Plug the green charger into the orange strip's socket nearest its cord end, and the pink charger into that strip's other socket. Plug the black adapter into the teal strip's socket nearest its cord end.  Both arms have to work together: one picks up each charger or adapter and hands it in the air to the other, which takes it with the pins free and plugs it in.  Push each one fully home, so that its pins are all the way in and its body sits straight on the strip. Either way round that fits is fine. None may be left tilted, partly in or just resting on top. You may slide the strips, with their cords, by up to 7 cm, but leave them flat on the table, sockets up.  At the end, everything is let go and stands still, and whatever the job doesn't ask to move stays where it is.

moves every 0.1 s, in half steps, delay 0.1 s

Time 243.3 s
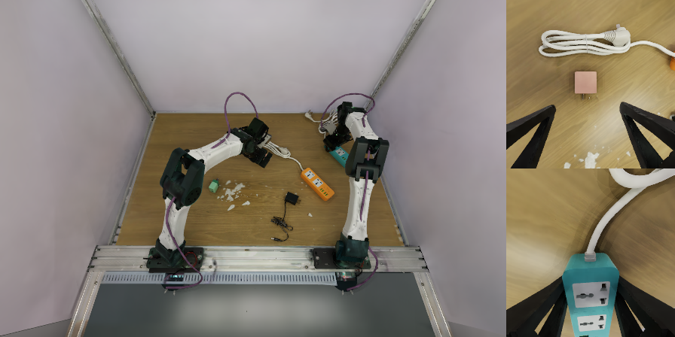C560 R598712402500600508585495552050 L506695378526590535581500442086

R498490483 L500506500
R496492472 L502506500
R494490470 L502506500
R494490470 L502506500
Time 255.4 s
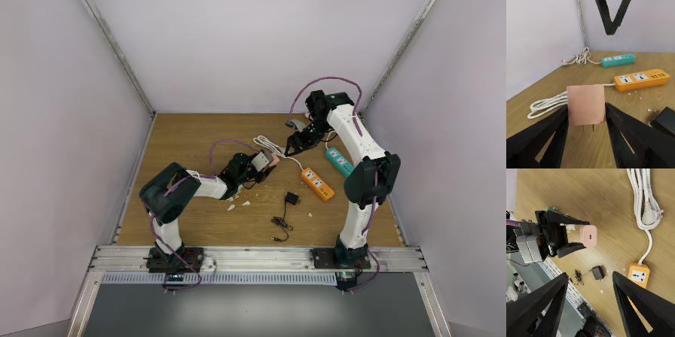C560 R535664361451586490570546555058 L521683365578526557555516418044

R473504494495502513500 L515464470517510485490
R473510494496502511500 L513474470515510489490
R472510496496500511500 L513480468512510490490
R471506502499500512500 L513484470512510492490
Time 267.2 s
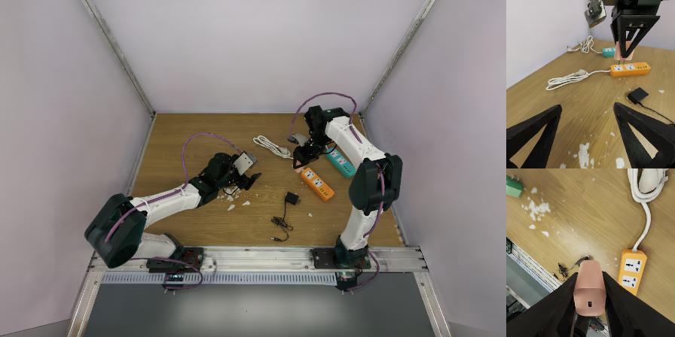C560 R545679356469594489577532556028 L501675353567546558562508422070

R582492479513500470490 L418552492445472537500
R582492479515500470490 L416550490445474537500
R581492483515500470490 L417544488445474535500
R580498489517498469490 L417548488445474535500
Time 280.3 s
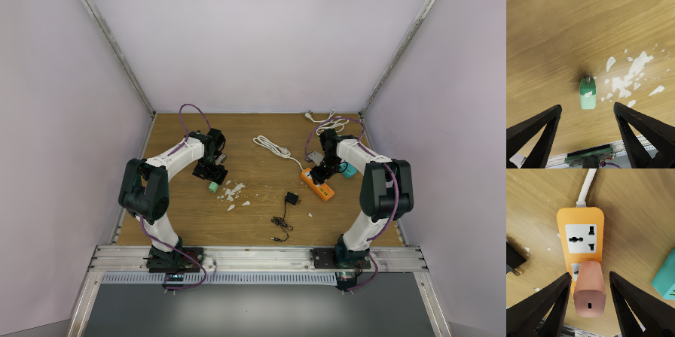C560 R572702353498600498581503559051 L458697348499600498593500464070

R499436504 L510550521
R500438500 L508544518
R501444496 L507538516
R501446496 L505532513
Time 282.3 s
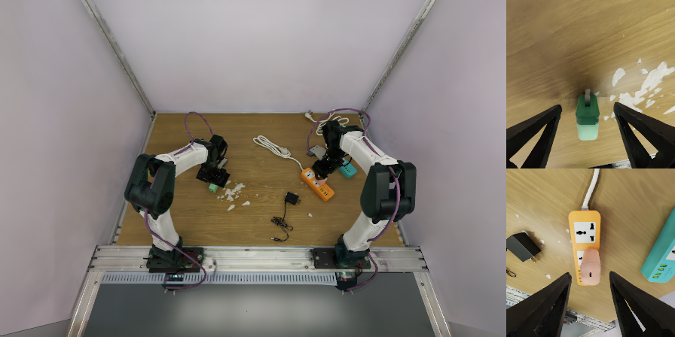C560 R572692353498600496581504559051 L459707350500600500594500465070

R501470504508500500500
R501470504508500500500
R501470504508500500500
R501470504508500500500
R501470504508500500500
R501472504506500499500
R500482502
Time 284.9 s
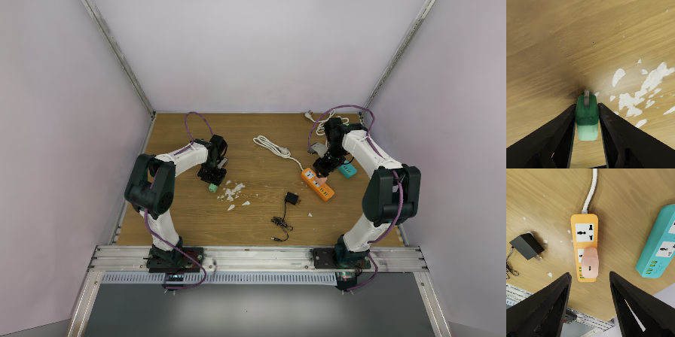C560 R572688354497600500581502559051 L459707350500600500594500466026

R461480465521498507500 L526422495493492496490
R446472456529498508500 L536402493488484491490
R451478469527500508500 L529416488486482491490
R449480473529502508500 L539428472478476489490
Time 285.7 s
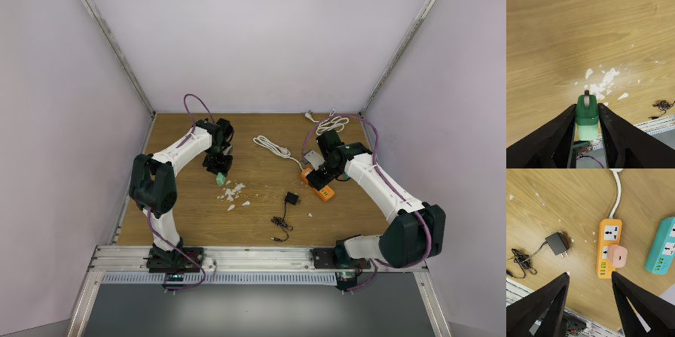C560 R560680341491598519577494563056 L470688351508599493597490479026

R461488481525508507500 L559478462470474489490
R458484477529506508500 L575480463468472485490
R458482479531508509500 L580482462466468485490
R465490484525508505500 L568484468470472485490
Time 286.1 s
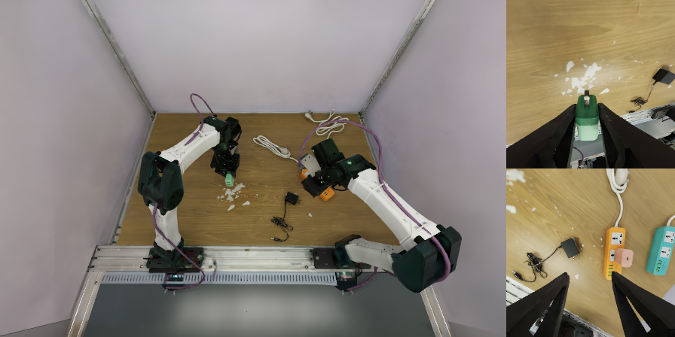C560 R553676336487594531577490563056 L480685347515597483598483492026

R457482481529508508500 L574484469470470485490
R456480484531512509500 L582482462469470483490
R466488489527512506500 L570482468473474484490
R459482483529510508500 L581482468471472483490
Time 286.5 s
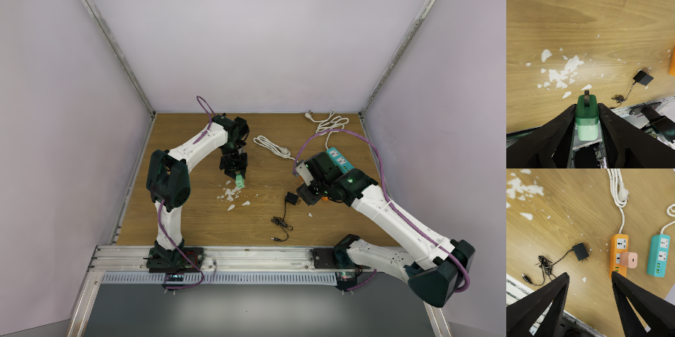C560 R546673329483589542575484564056 L490684344523594475597478507026

R460476485532514511500 L584482469469468483490
R465484490529514508500 L575482475473472484490
R458480485530512511500 L582482473471470482490
R459478489532516511500 L587480474470470479490
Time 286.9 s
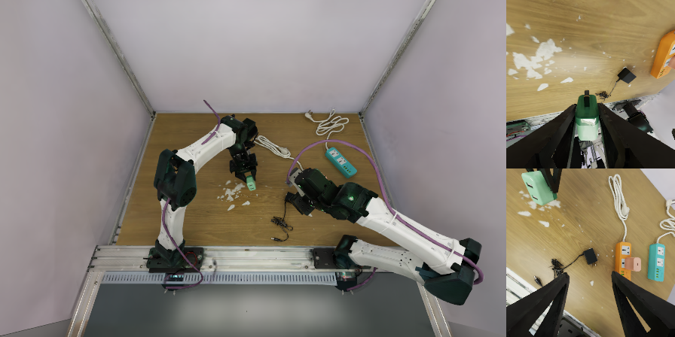C560 R539668323479583552574479564056 L501683340532589467594475523026

R464482494530516511500 L580480482476472480490
R462488498530514511500 L581480485476474480490
R469496512528518512500 L575480485478476481490
R468500514528516510500 L572480489479478481490
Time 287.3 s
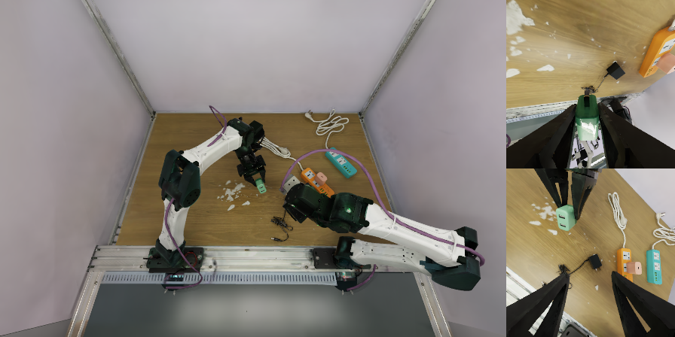C560 R534666319477577560574474562056 L509681337539584463590473535026

R465502511527514510500 L568482490481480482490
R472500514522512511500 L555482493487486485490
R481504521520512511500 L548484496489488485490
R488508526516512510500 L542484497489490485490
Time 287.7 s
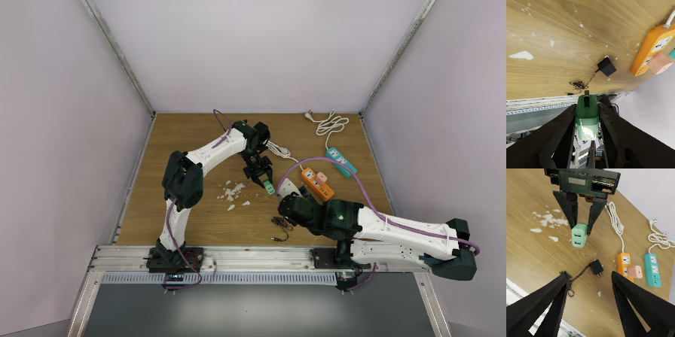C560 R530667319476571566576471558056 L516680335545580462585473545026

R490512527517510508500 L540484496491490486490
R488510526516508510500 L540486496491492486490
R489510524515506507500 L536486495491492486490
R491508523515506507500 L534488495491494486490
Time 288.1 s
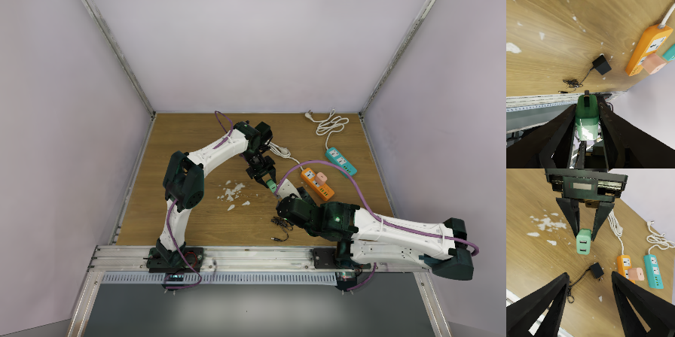C560 R529669320476568569577470556056 L519680335549579462583472549026

R491506523515506505500 L532488495490494488490
R495504522513506505500 L528490494492496488490
R498500520511506504500 L522492494492498490490
R498498518511506504500 L519494496494500490490
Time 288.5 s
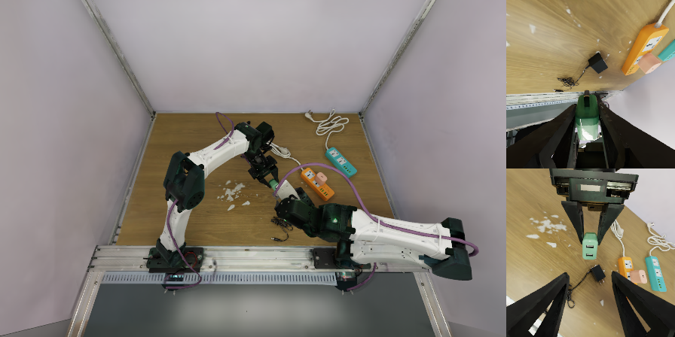C560 R528670321475566571577470556056 L522679335551577462581472552026

R498498518510506502500 L515494495494500490490
R501500516510506502500 L515494497494500490490
R501500515510506502500 L515492497496502491490
R501500515510506502500 L515492495496502491490
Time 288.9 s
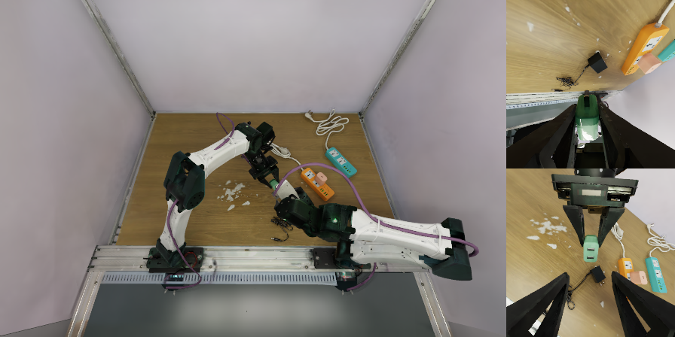C560 R527669321474565571578470556056 L522679335552577462580472553026

R501502515510506502500 L515492495496502491490
R501502515508506502500 L515492497496502491490
R501502515508506502500 L515492495496502491490
R501500515508506502500 L515492495496502489490
R501500515508506502500 L515492497496502489490
R501500515508506502500 L515492497496502489490
R501500515508506502500 L513492495496502491490
R501500515508506502500 L513492495496502491490
R501502513508506502500 L513492495496502491490
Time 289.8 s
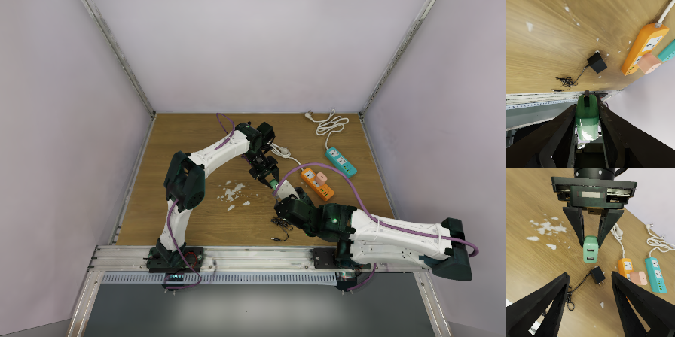C560 R527669322474565572578470555056 L522679335552577462580472553026

R502502509506504499500 L513492495496502491490
R501502506 L513492495496502491490
L513492497496502491490
L511496498497502493490
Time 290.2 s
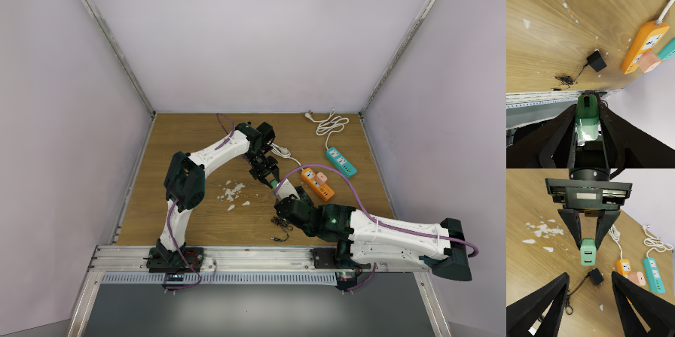C560 R528669323475562574579469553056 L523679334553576461580471553026

L506498499
L504498501
L504496501
L504496501
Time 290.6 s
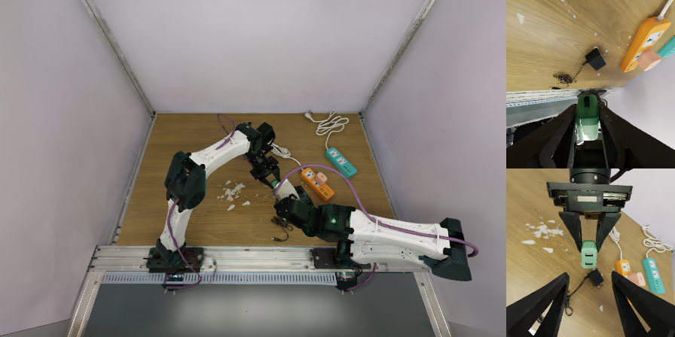C560 R527669323475562574579469552056 L523679334554574460580471553026

L504496501
L504496501
L503496503
R496506507500500502500 L503496503
R495512515501498504500 L502496502
R490520527501498506500 L503496503
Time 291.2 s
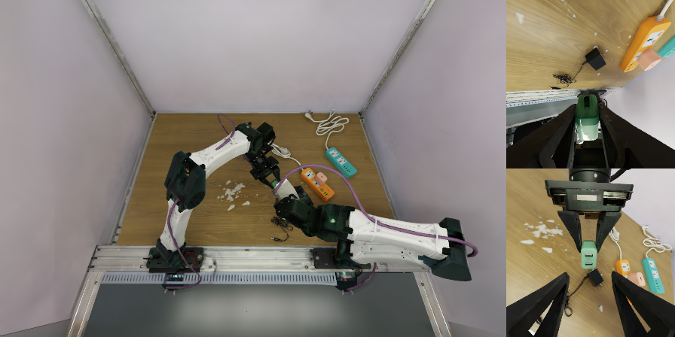C560 R528670325477562575580468551056 L523679334554574460580471553026

R483524529500494510500 L503496503
R475514519499492512500 L502496502
R470512516497490512500 L503496503
R467508511497488512500 L502496502
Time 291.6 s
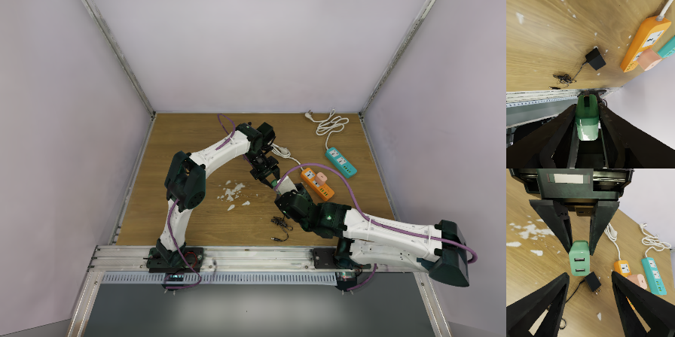C560 R529674329478561576581468549056 L523679334554574460580471553026

R471510512498490510500 L503496503
R473512511496490507500 L503496503
R474506505496490507500 L503496503
R476506505496490507500 L503496503
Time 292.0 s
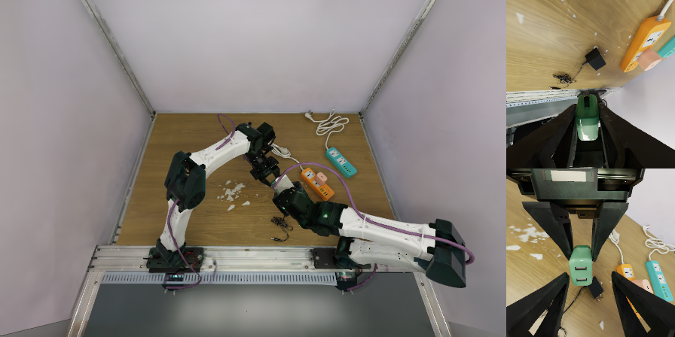C560 R527676332476560576581469550056 L523679334554574460580471553026

R477506503496492507500 L502496502
R479508504496492507500 L502496502
R479508502497492505500 L502496502
R482506500497492505500
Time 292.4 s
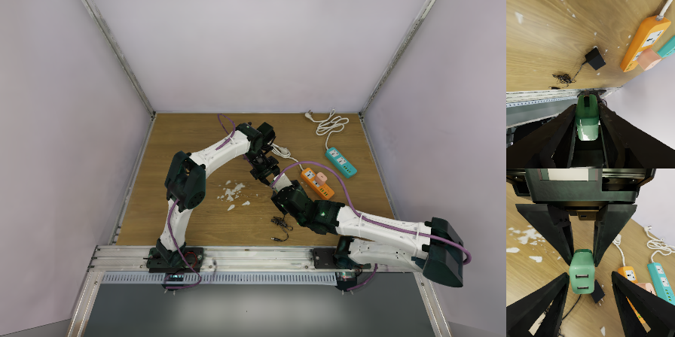C560 R526677333475560576581469550056 L524679334554574460579471553026

R482502498497492505500
R484502497495492505500
R485502495495492505500
R485500493495492505500
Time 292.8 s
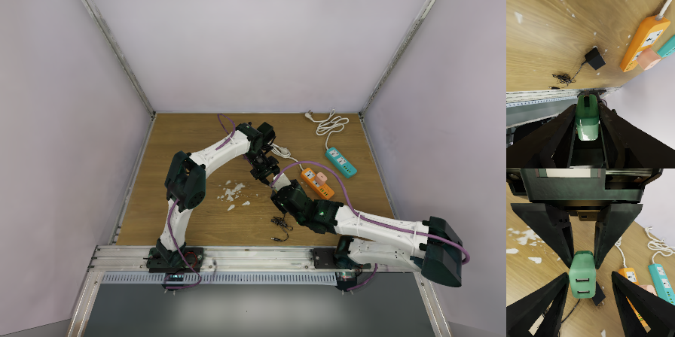C560 R526677334475559576581469550056 L524678334554574460579471553026

R485500493495492505500
R485500493495494505500
R485500493497494505500
R485500493497494505500
R485500493497494505500
R487500493497494505500
R487500493495494505500
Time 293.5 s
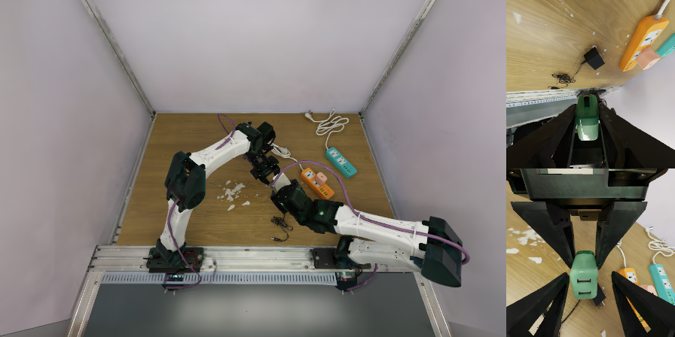C560 R525677334474559576581470551056 L524678334554574460579470553026

R487500493495494505500
R487500493495494505500
R487500493495494505500
R487500493495494505500
R489500494497494505500
R491498496
R495496497
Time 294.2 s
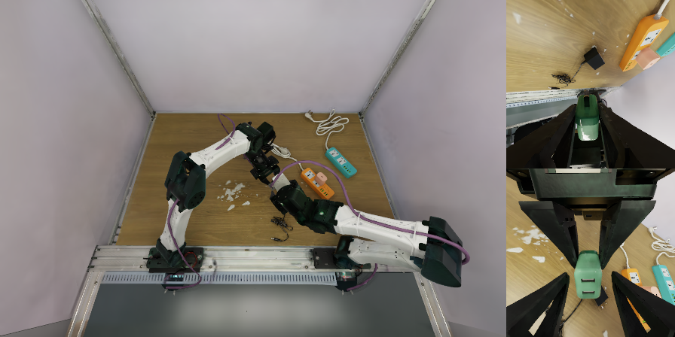C560 R524678333472561574580472553056 L524678334554574460579470553026

R496496499
R496496499
R498496500
R498496500
R498496500
R498496500
R498496500
R498496500502500502460
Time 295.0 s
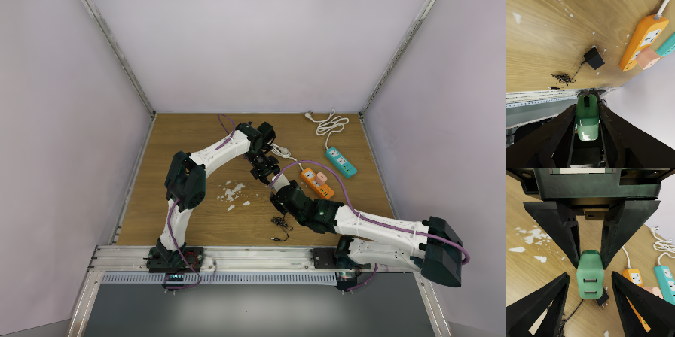C560 R524678333471561574580472554056 L524678334554574460579470553026

R498496500500500502460
R500496500500500500467
R498498500500500500485
R500498498500500500485
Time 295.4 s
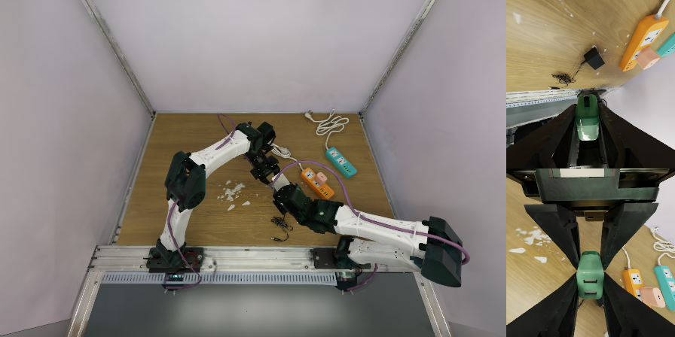C560 R524678333471560574580472553026 L524678334554574460579470553026

R500498500500500500485
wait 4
L500500500500500500528
L500500500500500500528
L500500500500500500523
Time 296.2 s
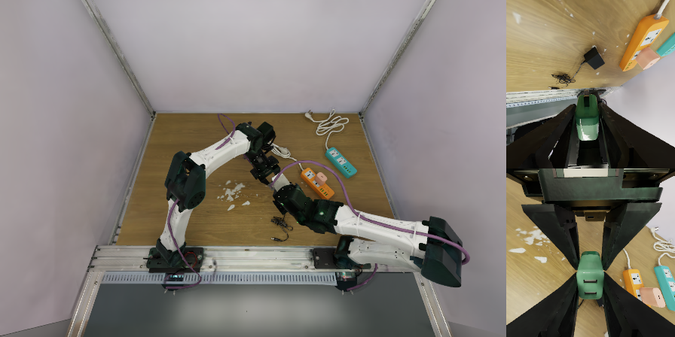C560 R524678333471560574580472554026 L524678334554574460579470553041

hold
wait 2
R507486487 L483482511
R516476475 L467462521
R532472484492500498490 L452458522508510500500
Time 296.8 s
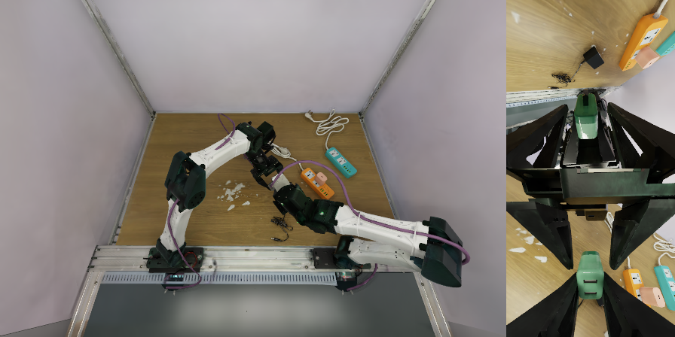C560 R525677333471561574580472554026 L524676335555574460580468552053

R547474500484502497490 L439468518516518499500
R553484520475504493490 L436492505522530501500
R551494527468502489490 L438504493528538502500
R544504524464496486490 L441506489535544501529
